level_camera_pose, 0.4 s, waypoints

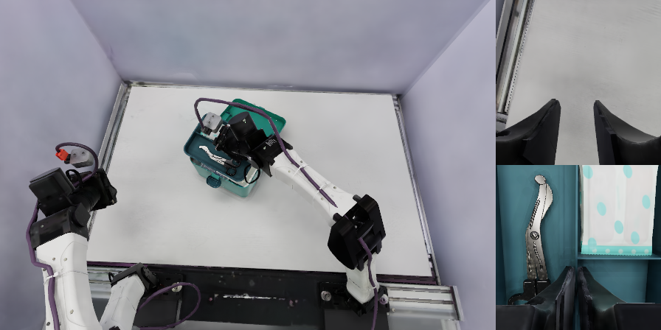R -64 713 359, -60 67 43, 48 -14 87, 2. L -403 691 215, -17 72 67, 97 0 23, 34. Camera 866, 0 92 39, 100 0 0
R484678340440567543548486587002 L399673304483572567597500523034

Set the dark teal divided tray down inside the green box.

R488677334440566545549486586000
